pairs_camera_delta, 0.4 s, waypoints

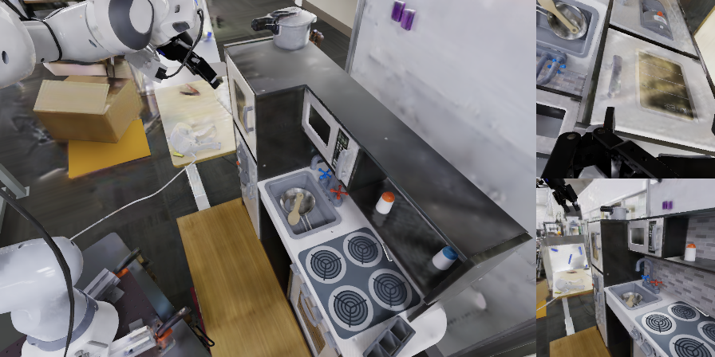R -163 -263 782, 36 34 87, -68 -55 49, 89. Camera 816, 0 -66 -75

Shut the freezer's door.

position x=-8 y=+7 z=-2 rotation rx=-0.4 ry=-0.8 rz=-0.1
